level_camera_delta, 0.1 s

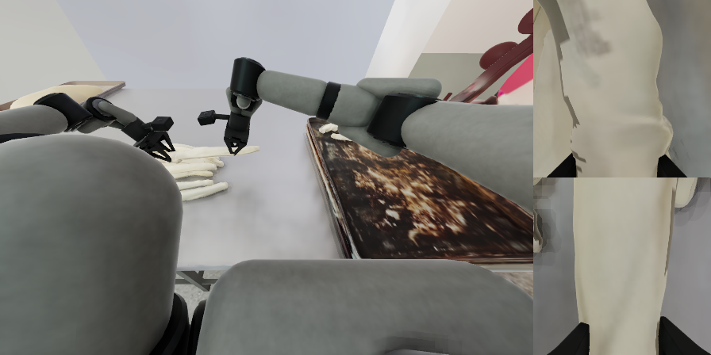R -108 312 433, -30 95 3, -2 -4 100, 29. L -322 331 425, 48 88 5, -6 8 -99, 33. Base. Camera 422, 0 72 70, 100 0 0

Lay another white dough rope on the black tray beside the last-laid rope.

R538493503501501500499 L538493504501500501499
